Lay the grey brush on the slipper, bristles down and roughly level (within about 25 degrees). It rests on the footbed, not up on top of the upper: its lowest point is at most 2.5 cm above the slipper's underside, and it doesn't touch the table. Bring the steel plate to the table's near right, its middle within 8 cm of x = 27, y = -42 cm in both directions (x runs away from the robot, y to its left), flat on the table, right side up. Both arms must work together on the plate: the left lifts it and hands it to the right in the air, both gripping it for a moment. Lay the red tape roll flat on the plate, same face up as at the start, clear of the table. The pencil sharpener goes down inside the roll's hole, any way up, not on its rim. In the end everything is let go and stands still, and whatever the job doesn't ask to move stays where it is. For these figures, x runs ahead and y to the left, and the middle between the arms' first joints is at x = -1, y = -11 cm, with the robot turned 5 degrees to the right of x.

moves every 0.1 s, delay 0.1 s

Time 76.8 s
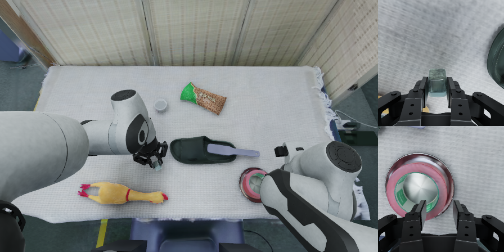C566 R578679278499600501600501503039e555543191 L469692296517592465591499540022e434550238

R547473501500499498506 L502446497
R552479501499499498511 L513454494502501502490
R554483501498499498506 L523462492504501502490
R554484501498498498511 L534476489505501503490
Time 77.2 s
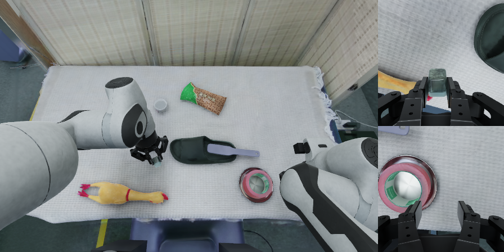C566 R589671278499600503600501502050e554544184 L472679296516593466592498539022e437546228

R555485502498498498506 L540486487505501504490
R556486502497498498512 L543493485505501504490
R557487502497498497506 L544497487506500504490
R558488502496498497512 L543498489506499504490
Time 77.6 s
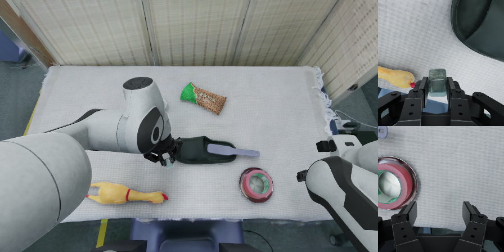C566 R602665278498600505600502502062e555544184 L486676293513594469594498535022e440545224

R558490502496498497506 L542498490507499504490
R559491501495498498512 L542498491507499503490
R560492501495498498506 L543499493507500503490
R561492501495499498512 L543499494506500503490
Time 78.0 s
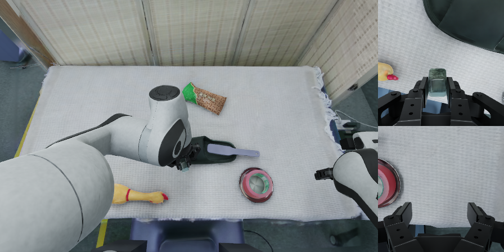C566 R614660278498600506600502503075e557543186 L499675289512596474594498533022e442545223

R562492501495499497506 L544500495506500504490
R558493501494499497510 L544502496506500504490
R555494500494498498505 L545503497507501504490
R542498500494498498500 L546504497507501504490
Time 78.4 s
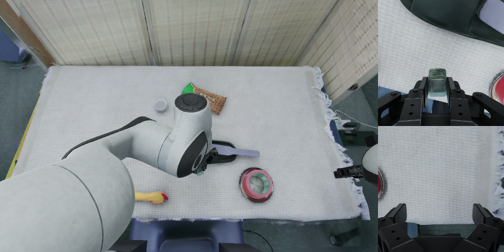C566 R627656279499600505600501502085e560543190 L512674286510597479595498532022e445546224

R531502501495498498500 L546504497506501504490
R521505501495499498500 L547504497506501503490
R516506501496499498500 L548504497506501503490
R514506500496499498500 L548504497507501503490
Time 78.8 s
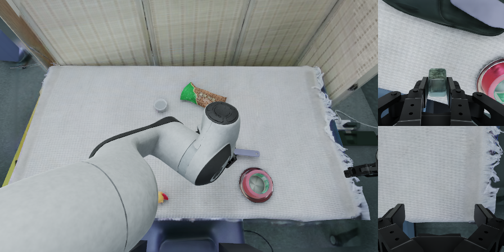C566 R631655279499600504600501503085e562543193 L525674284507598484596498529022e448547228

R514505500496499498500 L549504497507500503490
R514505500496499498500 L549504496507500503490
R512504500497499499500 L549504497506500502490
R508503499 L549504497506501502490
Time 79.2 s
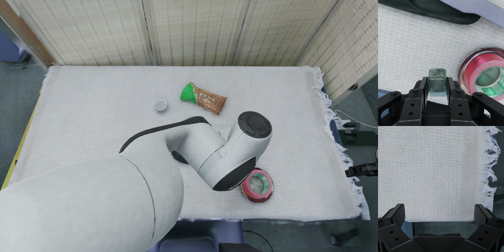C566 R634656279500600502600500503085e563543196 L539674281504599488596499527022e452550233

R504501499 L548504499507501503490
L548505499507501503490
R498498499 L546506499507500504490
R497497499 L533506502506500504490
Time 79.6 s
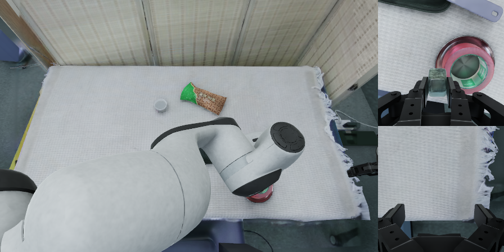C566 R635657279501600500600499504085e564543198 L554675278504600493597498524022e457554237

R497498499 L528508503506499504490
R497498499 L524510505506499503490
R497498499 L522510506506499503490
R497498499 L520509505506499503490
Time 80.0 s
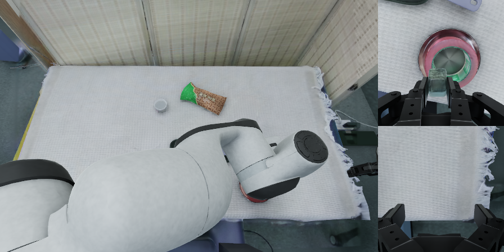C566 R635657279501600500600499504085e564543198 L562676277503600495597498522022e462557240

R497498499 L515511506505499503490
R497498499 L510512507505499503490
R497499499 L507513508504498503490
R497500499 L505512508504498503490
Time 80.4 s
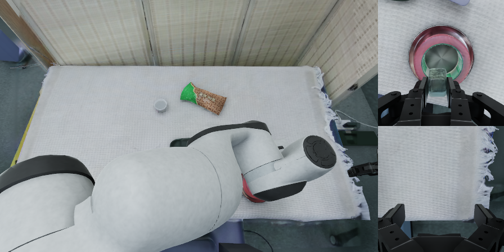C566 R635656279501600501600499504085e563543198 L565679276502600496598499521022e465560242

R498501499 L506512508504498503490
R498502499 L506511507505498502490
R498502499 L506510507505498502490
R499501499 L505507507505498502490
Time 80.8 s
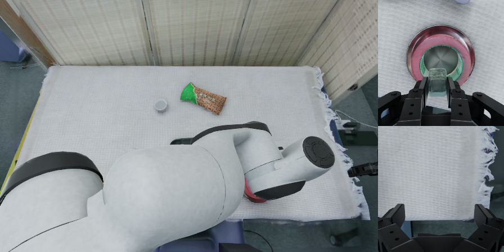C566 R635656279500600501600500504085e563543197 L566682276501600496598500522022e467561244

L505505507505498501490
L504503508505498501490
L504503508505498501490
L504502508505498501490
L504503508505498501490
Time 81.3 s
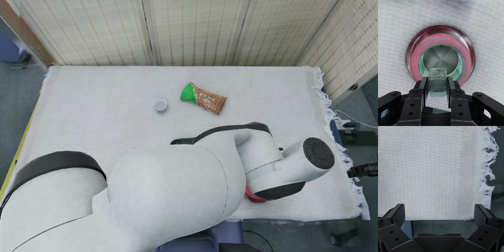C566 R634656279500600501600500504085e563543197 L566683276501600496598500522022e468562244

L504502506504499501490
L503502504
L502501502
hold
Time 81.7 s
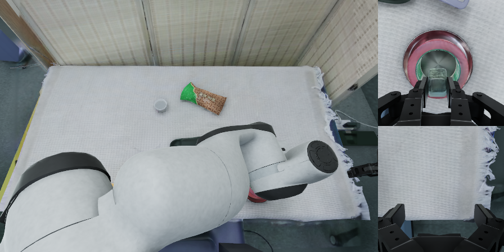C566 R634656279500600501600500504085e563543197 L567683278500600500597500523022e469563244

hold
hold
hold
hold
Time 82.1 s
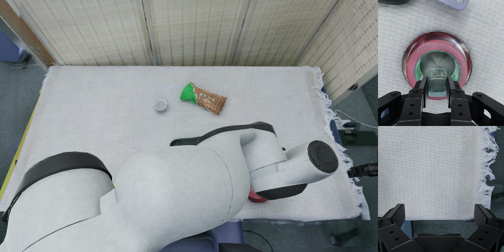C566 R635656279500600501600500504085e563543197 L567683278500600500597500523022e469563244

hold
L498509500
L498518501
L498518501
L499521500
L500521500
L501515500
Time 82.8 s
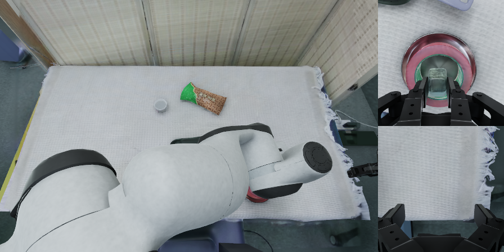C566 R635656279500600501600500504085e563543197 L566689279499600500597501523022e470565246

L501514499
L502512499
L502511499
L502510499
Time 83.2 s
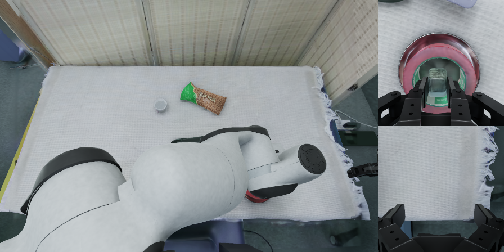C566 R635656279500600501600500504085e563543197 L566693279499600500597501523022e472567247

L502510500
L502510500
L502510500
L502509500
